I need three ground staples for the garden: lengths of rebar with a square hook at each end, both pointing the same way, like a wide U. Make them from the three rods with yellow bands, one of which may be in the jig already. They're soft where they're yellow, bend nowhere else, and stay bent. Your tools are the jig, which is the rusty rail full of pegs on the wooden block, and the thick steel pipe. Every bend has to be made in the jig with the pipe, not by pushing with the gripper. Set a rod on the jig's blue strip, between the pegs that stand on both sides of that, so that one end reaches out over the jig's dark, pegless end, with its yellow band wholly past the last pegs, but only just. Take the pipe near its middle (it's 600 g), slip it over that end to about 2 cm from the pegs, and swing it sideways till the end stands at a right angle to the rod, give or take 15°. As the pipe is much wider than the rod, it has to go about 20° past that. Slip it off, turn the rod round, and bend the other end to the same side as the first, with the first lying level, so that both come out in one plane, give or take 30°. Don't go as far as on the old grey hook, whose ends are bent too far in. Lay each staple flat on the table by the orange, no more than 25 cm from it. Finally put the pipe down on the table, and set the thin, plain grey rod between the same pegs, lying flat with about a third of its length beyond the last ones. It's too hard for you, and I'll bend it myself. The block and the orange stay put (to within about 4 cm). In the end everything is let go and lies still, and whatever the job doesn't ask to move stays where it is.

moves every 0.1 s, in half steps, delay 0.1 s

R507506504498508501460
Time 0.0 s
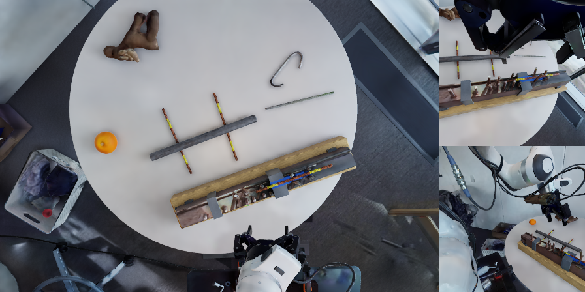C598 R528695174522595521403524491086e547586055

R513510509497516503460
R529522521493536506460
R544530531493552510460
R559540545489572514466
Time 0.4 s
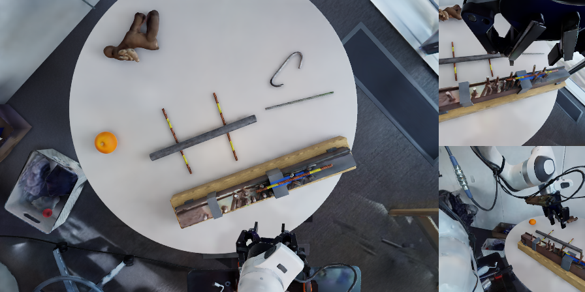C598 R531697174522596518403522503055e547586059

R568550555489584518476
R570556561488594522485
R569560563488598524500
R567560564491598526500
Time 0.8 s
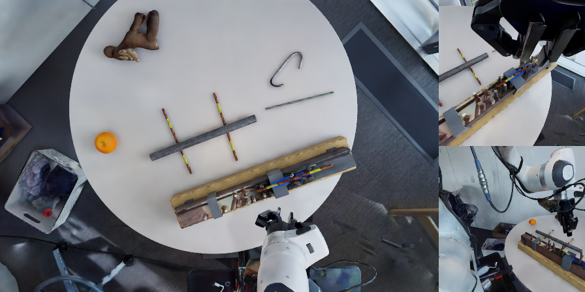C598 R544706182516599504414512549031e550587074

R564558562495596524500
R559552558499590523500
R551546554500582521500
R541536548503570518500
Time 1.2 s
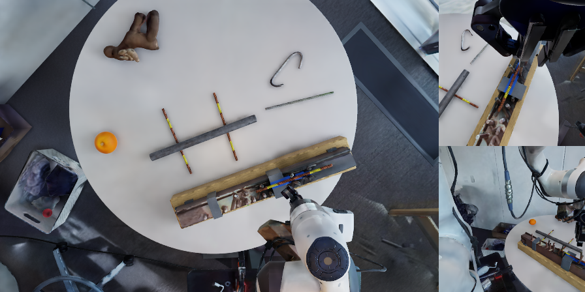C598 R553714188507600499439506579031e554589085

R534530544505560515500
R523522535503546512500
R517514528502534508500
R508506521502522506500
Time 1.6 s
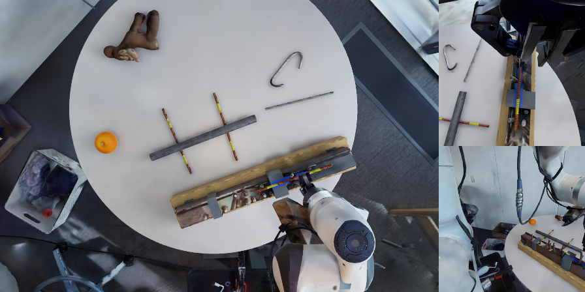C598 R557718193502600499461501592031e556591090

R505502515501514504500
R501498512501510504500
R503498510501506504500
R503498510501506504500
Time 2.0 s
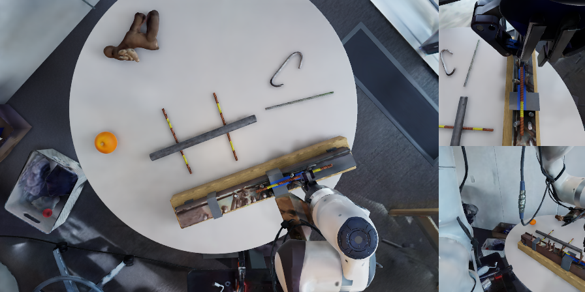C598 R557719194501600500464501593031e557592091

R502498508501506504500
R502498508
R502500506
hold
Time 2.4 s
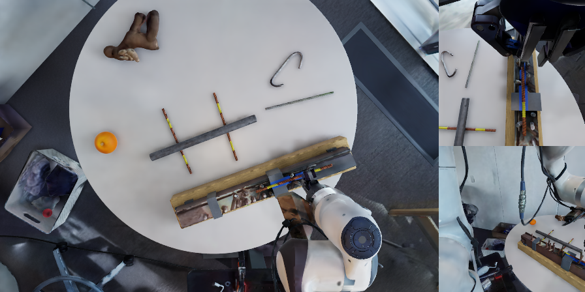C598 R558718195500600500466500594031e557592092

hold
hold
hold
hold
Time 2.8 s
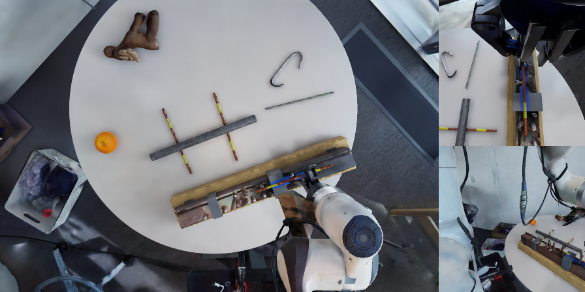C598 R558719195499600500466500594031e557592092

hold
R484512494500498500491
R467524489500500500491
R447542482500500500494
R430556475
R427562471
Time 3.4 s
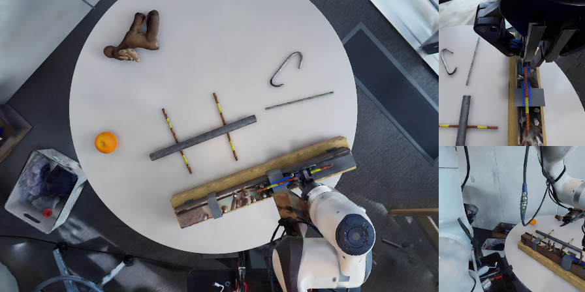C598 R551724194498600500467499594021e557593094

R437562471
R453558474
R467550479500496494500
R480538483500496494500
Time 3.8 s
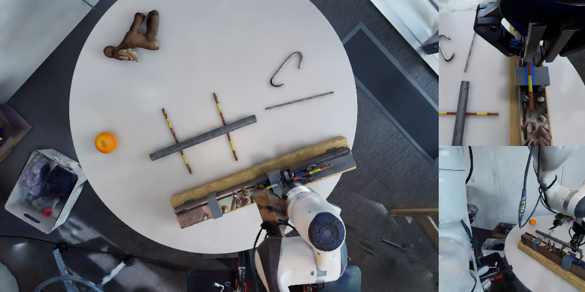C598 R543732191497600499467500594021e556595098

R490534486500496494500
R497530488
R499528490
R501522489
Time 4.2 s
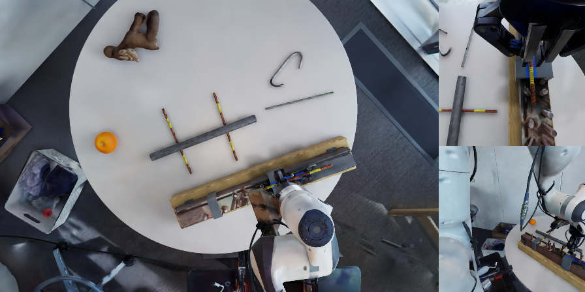C598 R541736191498600499467500594021e556596101

R502520491
R502520491
R504520491
R504522491
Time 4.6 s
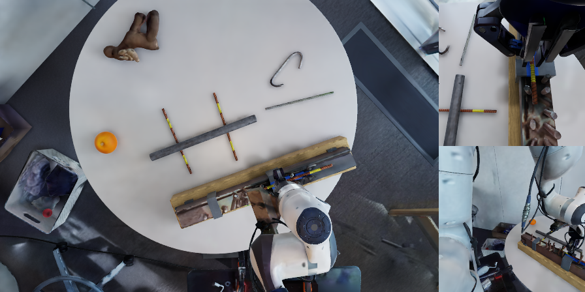C598 R541739191498600499467500594021e556597102

R504518491
R505512490
R506506492
R506504492
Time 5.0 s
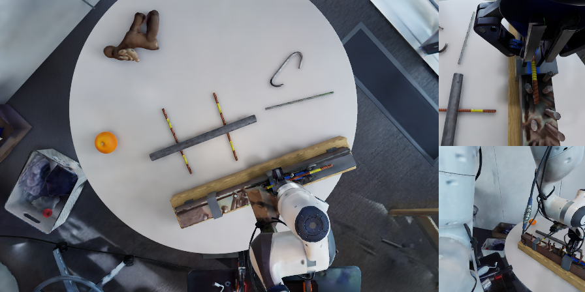C598 R541740191497600499467500594021e556598104

R506502492503496495500
R506502492501496496500
R504502491
R502500491
